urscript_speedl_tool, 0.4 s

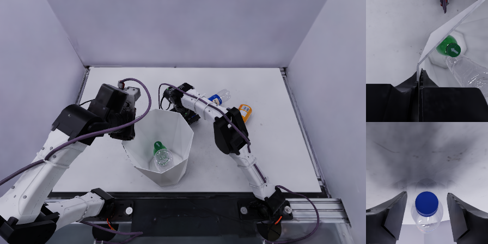R 42 834 539, 13 97 18, -55 -8 83, 63. L -172 604 319, 21 84 50, 97 -10 -24, 3. Camera 854, 0 86 51, 100 0 0

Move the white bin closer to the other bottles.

speedl(in_tool([0.000, 0.001, 0.001, 0.00, 0.00, 0.00]), a=5) # right
rq_move(94) # right
speedl(in_tool([-0.001, 0.000, -0.001, 0.01, 0.00, 0.00]), a=5) # left
rq_move(255) # left
